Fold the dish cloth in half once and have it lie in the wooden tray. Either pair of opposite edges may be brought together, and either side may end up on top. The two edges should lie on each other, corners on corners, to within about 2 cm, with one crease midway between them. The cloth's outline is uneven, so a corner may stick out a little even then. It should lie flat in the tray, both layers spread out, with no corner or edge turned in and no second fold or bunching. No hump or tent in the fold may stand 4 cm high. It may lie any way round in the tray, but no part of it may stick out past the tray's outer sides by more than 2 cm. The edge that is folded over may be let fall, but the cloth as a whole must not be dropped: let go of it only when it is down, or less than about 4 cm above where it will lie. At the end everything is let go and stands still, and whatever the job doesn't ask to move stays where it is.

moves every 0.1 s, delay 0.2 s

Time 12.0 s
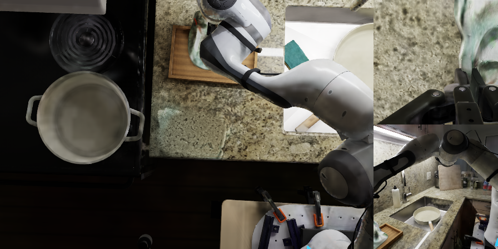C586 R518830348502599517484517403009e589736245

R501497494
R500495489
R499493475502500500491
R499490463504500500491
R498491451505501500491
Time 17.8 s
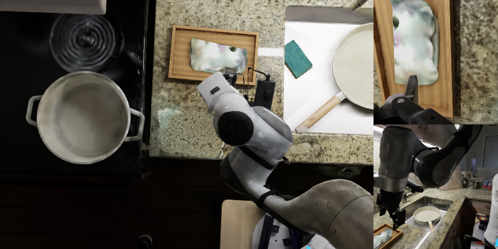C586 R524811290502594534485534407090e592696190

hold
hold
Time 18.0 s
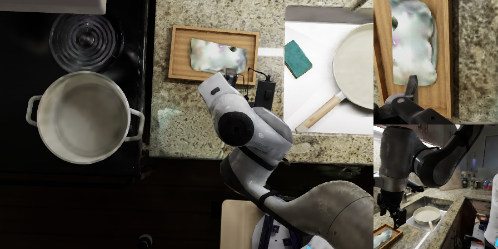C586 R524811290503594534485534407090e592696189

hold
hold
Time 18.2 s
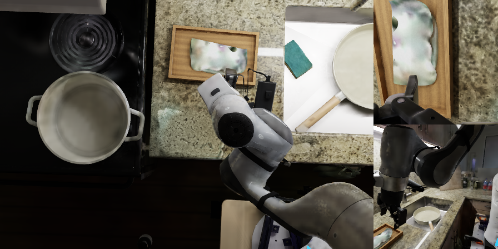C586 R524810290503594534485534407090e592696189

hold
hold
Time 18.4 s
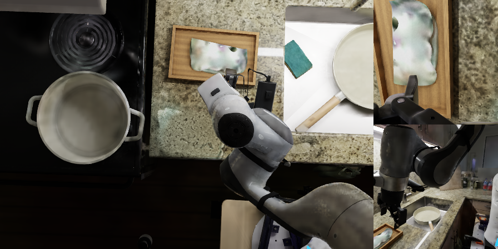C586 R524810290503594534485534407090e592696189

hold
hold
